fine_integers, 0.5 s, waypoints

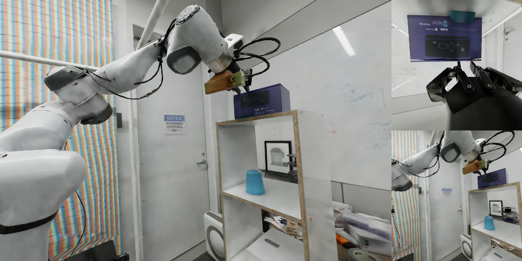R 653 -87 421, 90 22 -39, -23 97 2, 34. Camera 153 -453 247, 56 83 4, 83 -56 -7
65253,-8681,42085,-2195,19583,1703,3413

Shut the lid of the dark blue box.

65452,-8099,41526,-2236,19341,1547,3383
